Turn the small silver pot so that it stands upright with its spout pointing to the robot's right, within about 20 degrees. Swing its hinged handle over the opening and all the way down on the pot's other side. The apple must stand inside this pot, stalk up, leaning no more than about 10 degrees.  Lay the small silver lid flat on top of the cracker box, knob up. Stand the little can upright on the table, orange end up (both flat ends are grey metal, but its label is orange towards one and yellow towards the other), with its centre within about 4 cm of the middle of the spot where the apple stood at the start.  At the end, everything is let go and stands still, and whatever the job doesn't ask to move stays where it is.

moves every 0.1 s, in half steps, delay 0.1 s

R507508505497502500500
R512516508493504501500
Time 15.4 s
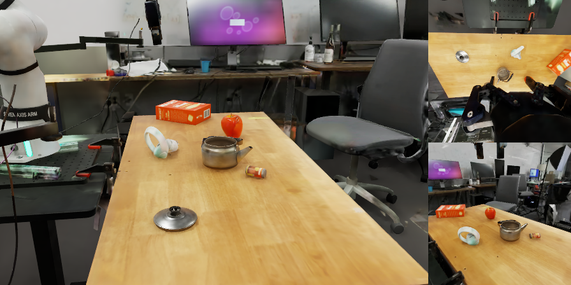C519 R467520500509599507489494599082e342435503

R529538520484510504500
R546556529477514505500
R544554524477514505500
R551560523474514505500
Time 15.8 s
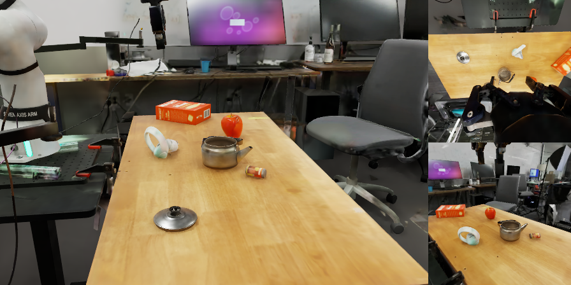C519 R470526505507600499494501600082e347433504

R557562521472516505500
R564564522469520504500
R556548516476516503500
R562550519477516505495
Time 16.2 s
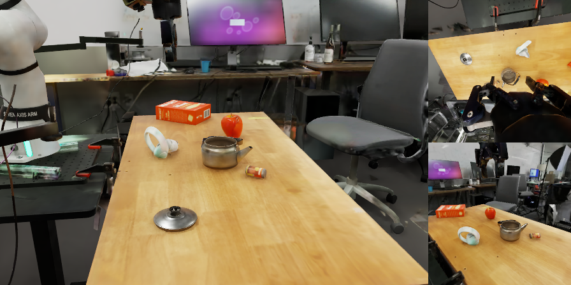C519 R476536509503599486501514599082e359431508

R566552518476516503495
R573558523472518505500
R562548519479516503500
R566552524477516505500
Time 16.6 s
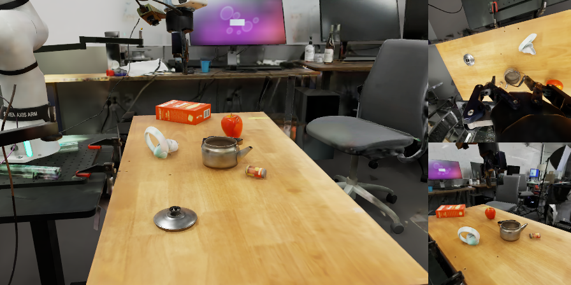C519 R482544513499597474508526596077e374430511

R567554522474518505500
R571560527470520506500
R559548522476516506500
R561552525476516506500
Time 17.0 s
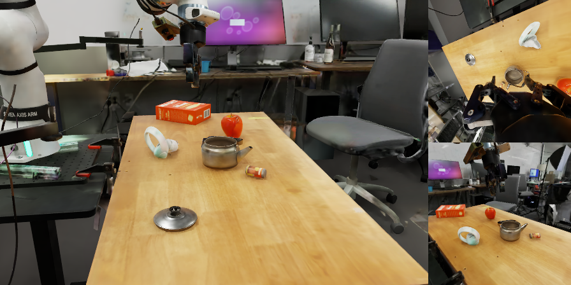C519 R489553517496593463514537592077e390432513

R561552525474518508500
R567556531471520507500
R557546529476516506500
R560552532474516505493
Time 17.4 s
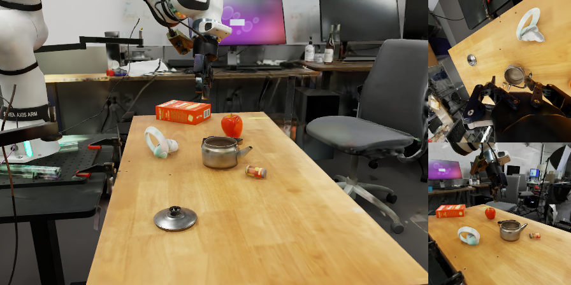C519 R496561521490588454520547586077e406437515

R561554531471518507493
R567558534469520507495
R558548528474516505500
R561554528474516505500
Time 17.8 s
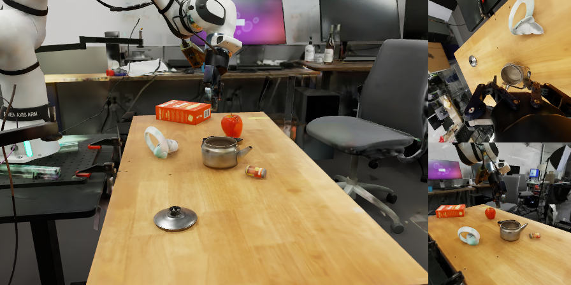C519 R502569526483582445524557578070e421447520

R564556525470518506500
R567556525469518504500
R560548524473516503500
R553544522476514503500
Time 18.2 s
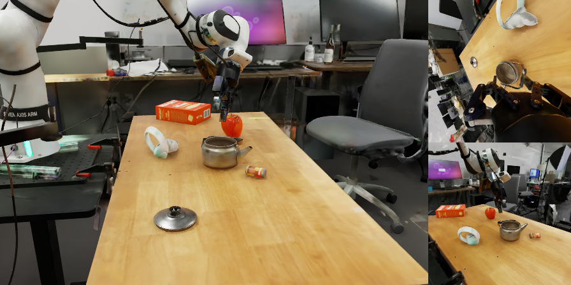C519 R508578530476575438528567569071e433459526

R548536516477512502500
R545526513480510502500
R539522513482510501500
R534516510484508501500
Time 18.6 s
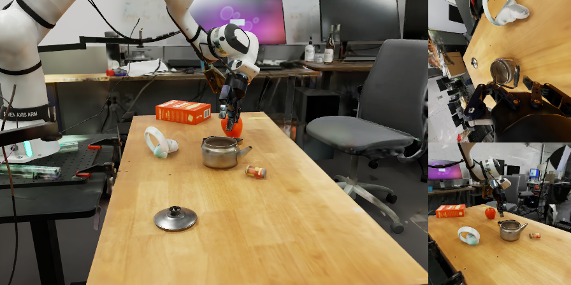C519 R512584532472569434530572563071e440471531

R529512508484508501500
R524504505487506501500
R521504505489506500500
R518504505489504500500
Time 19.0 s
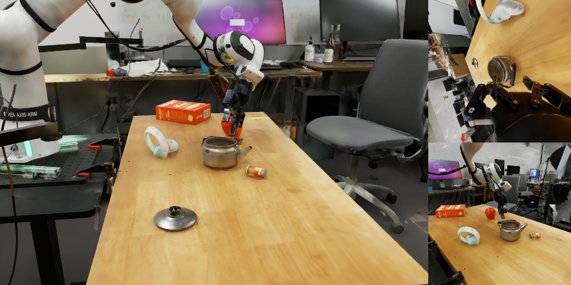C519 R514587533469566431531575559071e442479534

R517506503489506500500
R514506503489504500500
R513502502492504500500
R511496500492502500500
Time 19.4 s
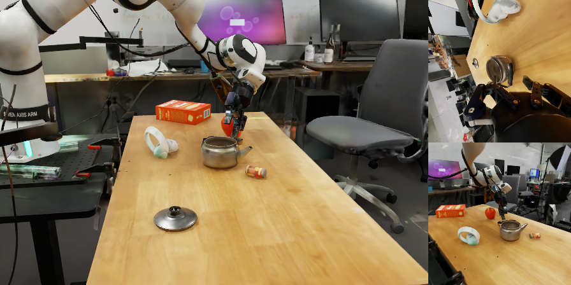C519 R515589534468564430531577556071e444483536

R510492499493502498500
R510488499493502498500
R508488500494502500500
R507490502
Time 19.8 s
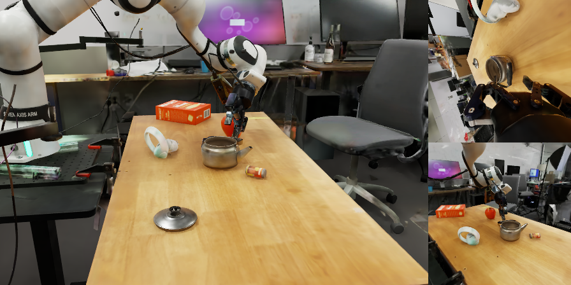C519 R516589534468563429532577555071e444485537

R504496502
hold
hold
hold
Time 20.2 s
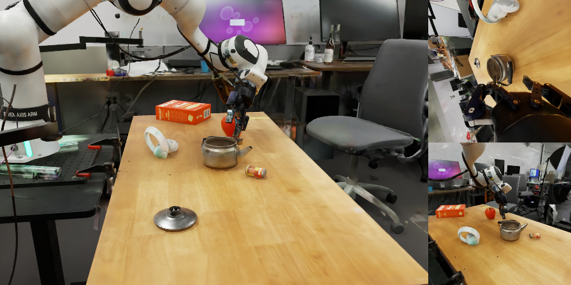C519 R516588534467562429532578554071e444486537

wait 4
R497502494
R495506488
R488518473
R482530460
R477542448
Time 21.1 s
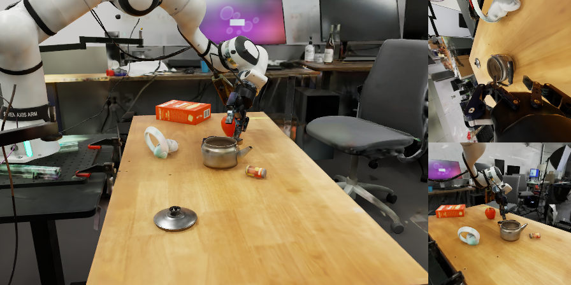C519 R515589532467561428532579552071e445486537

R474550442
R475536450
R475520458504500496500
R481492479506500495488
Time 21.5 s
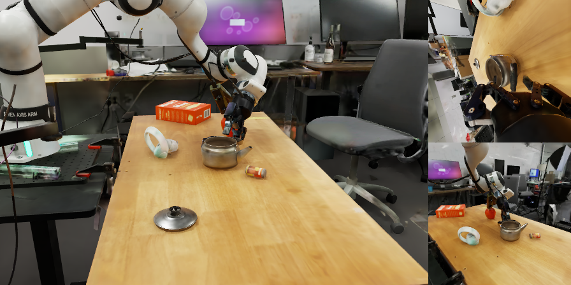C519 R513596524466560428530580552071e445485535

R485472495505498493488
R488452511505498493475
R488444519505498493484
R484440521504498496465
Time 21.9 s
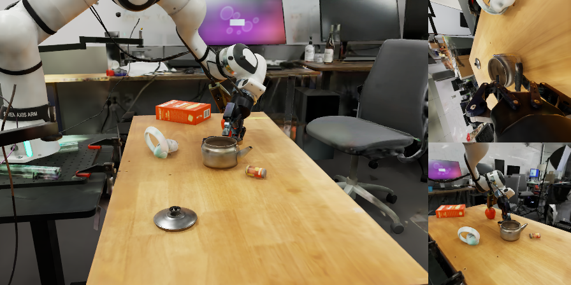C519 R514592524467561428531579553049e444482534

R477436516503500497474
R473446509503500500476
R470456503504502502485
R470472500504502502478
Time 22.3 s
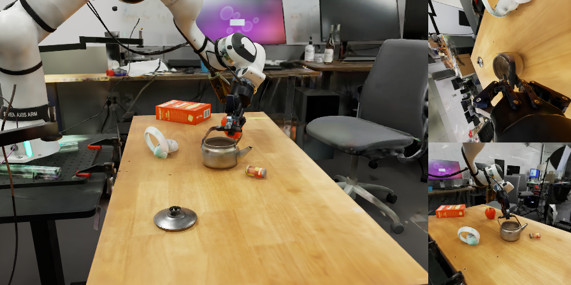C519 R514584526469561427533579553016e442478534

R470484500504502504484
R470492500504502504485
R473492500506502503485
R474492502506502503485
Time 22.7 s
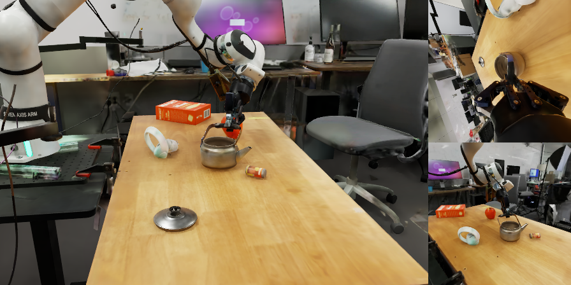C519 R513583525469561427532579552014e441476534

R477490502
R480492502
R486494502
R493498501
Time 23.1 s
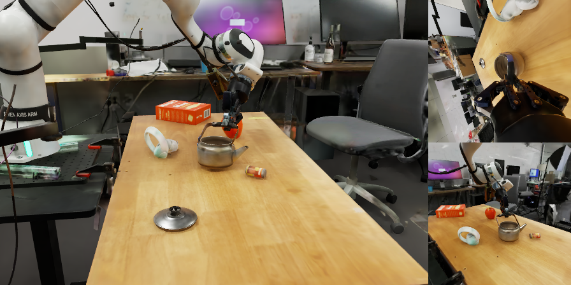C519 R511582526468561428532579553014e440474533

R499500499506500497490
R503502497507500496490
R500498494514500492490
R500492492523500490490
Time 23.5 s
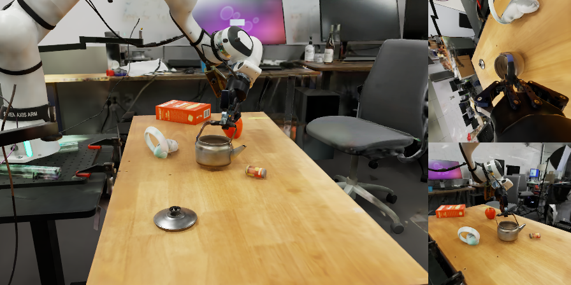C519 R510581525468564430533576556014e439470531

R496484487532500484490
R494476481539500483490
R490472477543498482490
R485472475545498480490
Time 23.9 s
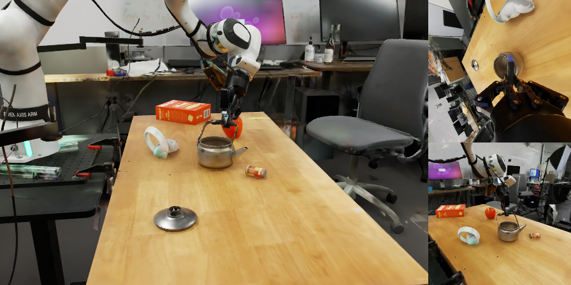C519 R511580524473578444539562568014e434460524

R484476474546498479490
R483480475546498479490
R483484475546498479490
R485486475545498480490
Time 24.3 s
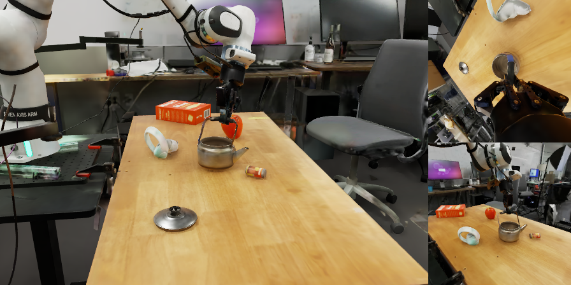C519 R510577520482592465545539580014e425449515

R489490483532498484490
R492496486527498485490
R496498493526496487490
R502498496529496487490
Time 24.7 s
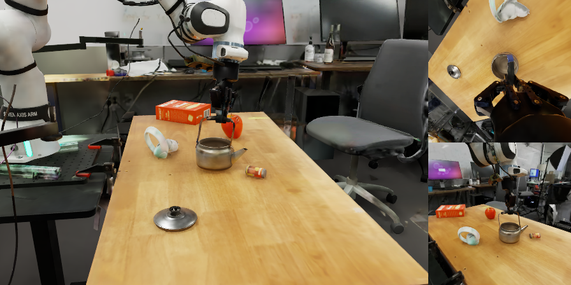C519 R507575516490597480547522585014e417442509

R503500497522496491490
R506502495522498491490
R507504496523498490490
R507504496519498491490
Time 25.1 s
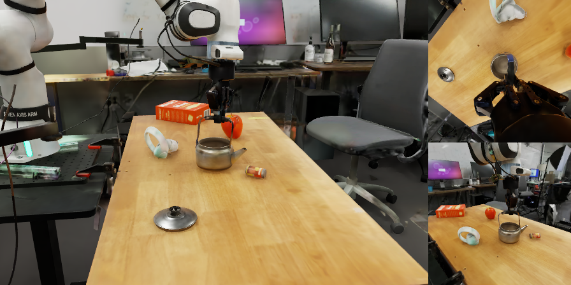C519 R507575515495600492548510587014e413440507

R507506496516498491490
R510506499513498493490
R510508502509498495490
R511508503506498497490
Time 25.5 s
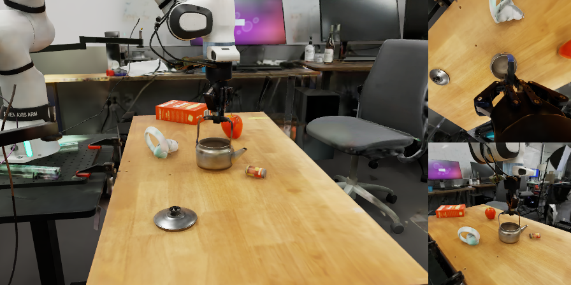C519 R506574513498600498548502587014e411439506

R513508505
R513508505
R513508505
R513508505
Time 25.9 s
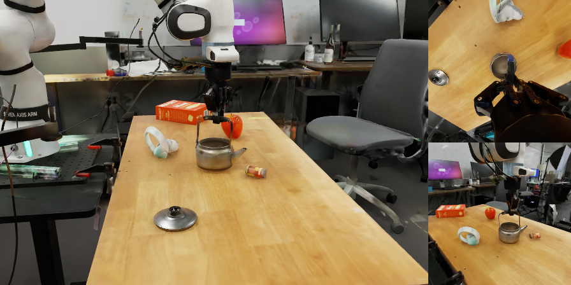C519 R506574513499600499548502588014e410439505

R513508505
R513508505
R511508503
R510508502
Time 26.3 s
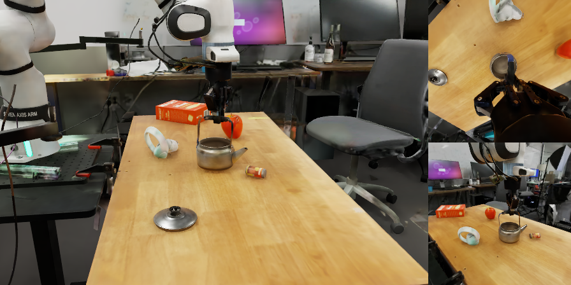C519 R506574514499600499548501588014e411439505

R510508502
R508508500
R508508500
R506508500
R504508499
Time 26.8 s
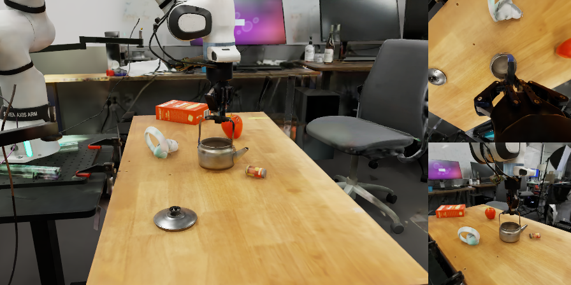C519 R507574514499600500548500588014e411439505

R501508499
R499508499
R499508499
R496508498
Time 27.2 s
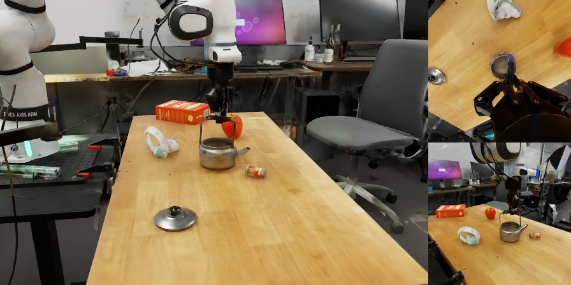C519 R508574514500600500548500588014e412439505

R496508498
R496506498500524503490
R496506498500548503490
R496504498500580503490
R493504498500602503490
R490504498498614504490
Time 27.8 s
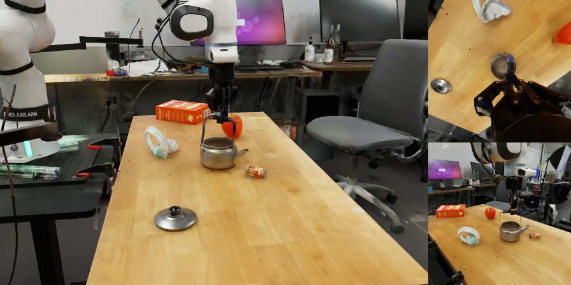C519 R509574514500600501572499569014e412440506

R487502501498618504490
R486502502498610504490
R484500504498602504490
R480500502499570501490
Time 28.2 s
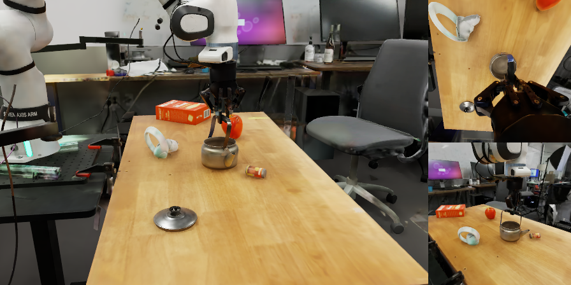C519 R510574513501600502598499521015e412440507

R477500502500542497490
R467500503501522486514
R457498501501514475500
R431504499502510473510
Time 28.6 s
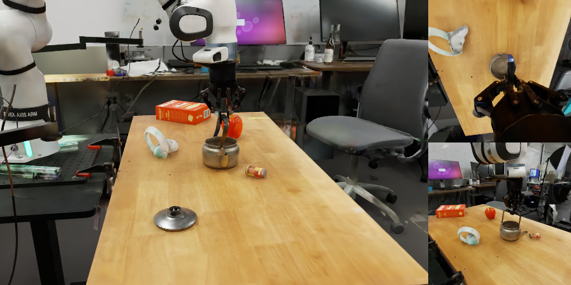C519 R510575513507600502600493506021e411439507

R408502495501508477500
R400500492501506483500
R397500492499504487500
R411514492500504492514
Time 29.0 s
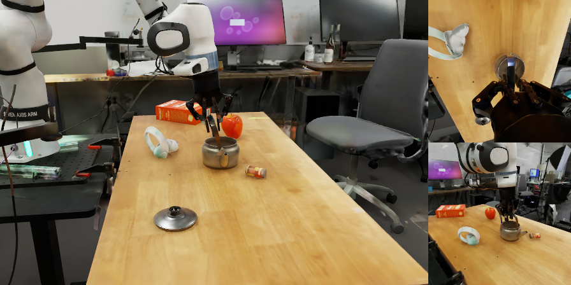C519 R500582513515599504599485504024e408438507

R425528493499502493514
R452538495499502496533
R473548498499502496523
R483540499497500497531
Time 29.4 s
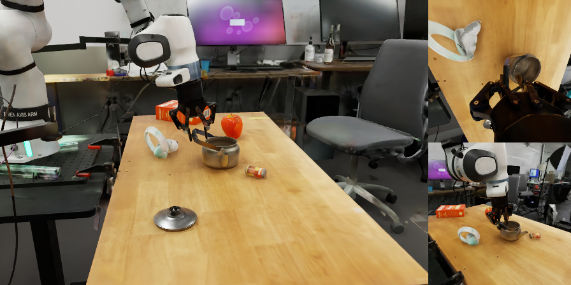C519 R491589512517598504599483503045e409438508

R483530499497500497524
R484486509497502500515
R488450519499502501506
R504442545498508504500
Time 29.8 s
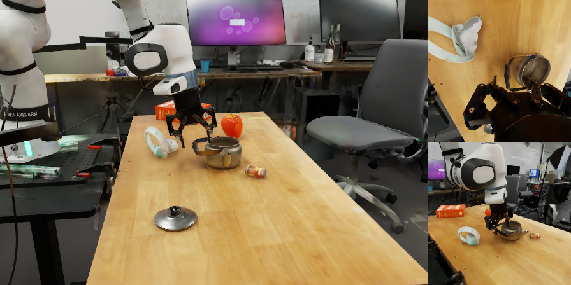C519 R491592512518598504598482503070e411439508

R514440568500512506500
R526444585498516507500
R523454569497514506500
R524462565497514506504
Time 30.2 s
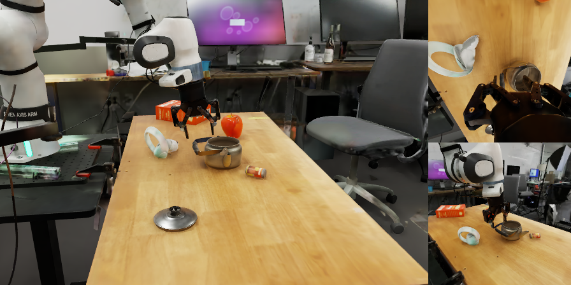C519 R494588524516599504599484498070e410439512

R527468565495516507500
R533472571497516508500
R530476559495514507500
R533480562495514507500
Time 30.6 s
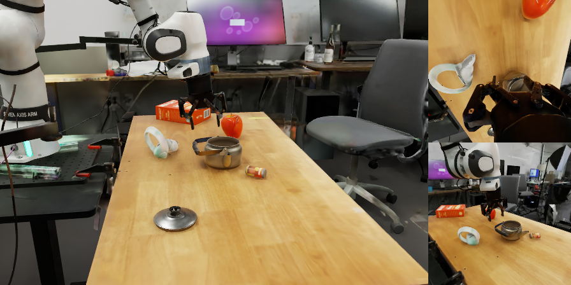C519 R498585534513599504599487492074e411439515

R534480566494516508500
R540478575495518510500
R534478561495514507500
R537478564495514507505
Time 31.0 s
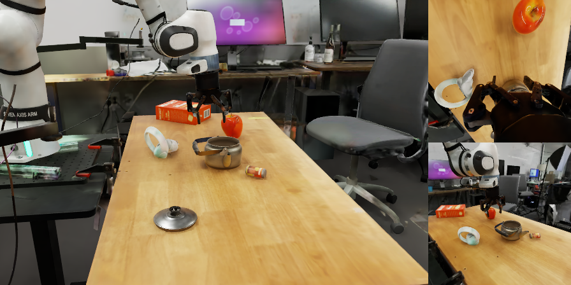C519 R503585545510599504599491485074e414442519

R537478567495516507505
R541476577494518508500
R534476566495516507500
R535476571495516507500
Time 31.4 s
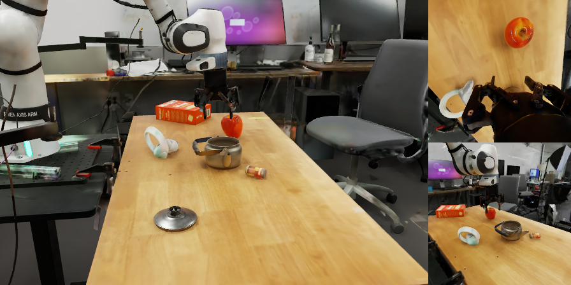C519 R508585555507600503598494480079e418445523

R537476572495518507500
R539474578497520508500
R534474569498516507500
R532474563498516507500
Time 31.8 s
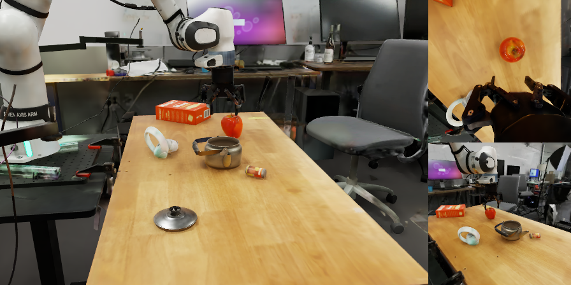C519 R513584566504600502596497474079e422449527

R528474553497514506500
R524472549497514506500
R520472545497512506500
R516470537497510506500
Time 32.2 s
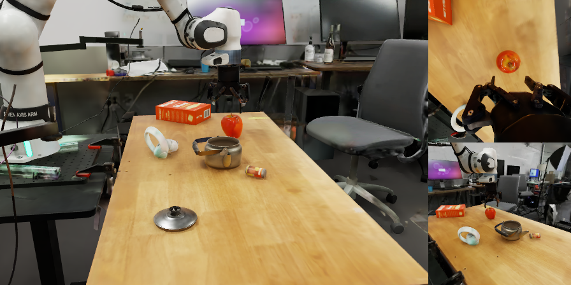C519 R517584573502600502595499469079e425453530

R513470532497510503500
R508470523497508503500
R506470521497508503500
R503470521497508503500
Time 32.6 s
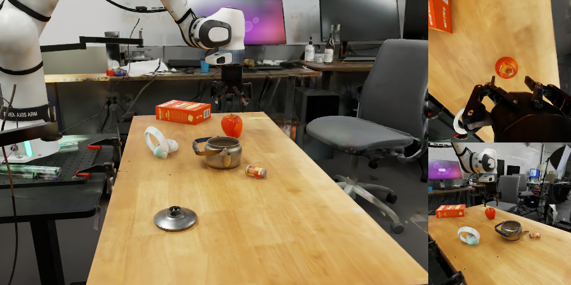C519 R519584576501600502595500468079e427455532

R505468523497508503500
R503468524497508503500
R502468520497508503500
R499470514497508503500
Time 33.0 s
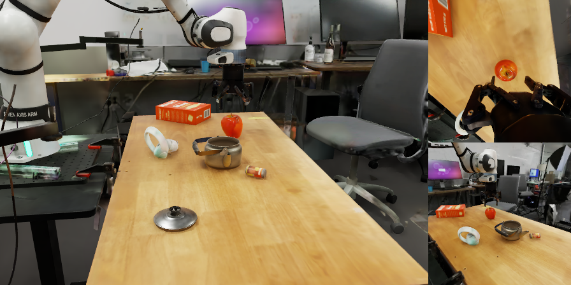C519 R520584578500600502594501467079e428457533

R498470510497506503500
R498470507496506501500
R497468506496506501500
R495468507497506500500
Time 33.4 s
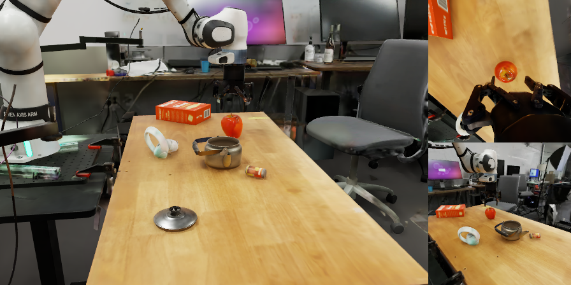C519 R520584579499600502594501465079e428457534

R496470504
R496476498
R495482494
R496488493
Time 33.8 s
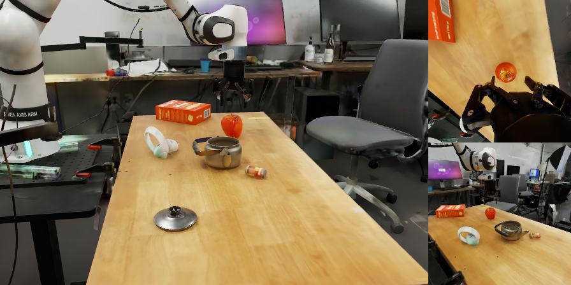C519 R520581580500600501593501464079e427457534

R495496494
R495502494
R493504495
R493504498
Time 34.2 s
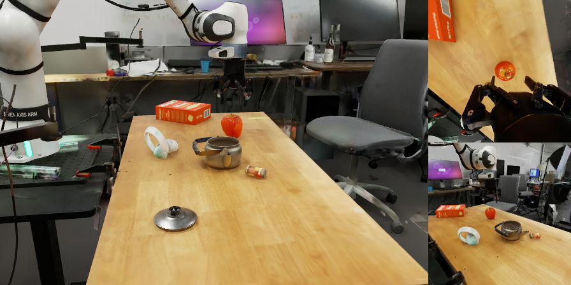C519 R520580579500600501593501463079e427456534

R497502500
hold
hold
hold
